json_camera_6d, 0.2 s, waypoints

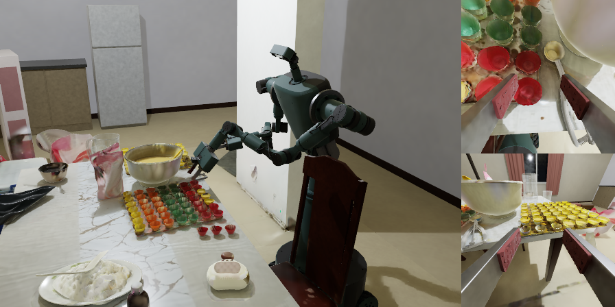R -85 -39 2239, -97 24 -2, -11 -35 93, 48. L -178 97 1949, -60 78 20, -37 -48 79, 48. Camera 827, 0 -94 -34
{"right": {"position": [-0.085, -0.039, 2.239], "rotation": [-0.213, -0.907, -0.362, -0.107, -0.347, 0.932], "gripper": 0.048}, "left": {"position": [-0.178, 0.097, 1.949], "rotation": [-0.713, -0.400, -0.576, -0.370, -0.483, 0.793], "gripper": 0.048}}

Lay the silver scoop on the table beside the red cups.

{"right": {"position": [-0.085, -0.039, 2.239], "rotation": [-0.214, -0.907, -0.364, -0.107, -0.348, 0.931], "gripper": 0.047}, "left": {"position": [-0.181, 0.085, 1.972], "rotation": [-0.649, -0.391, -0.653, -0.401, -0.553, 0.730], "gripper": 0.047}}
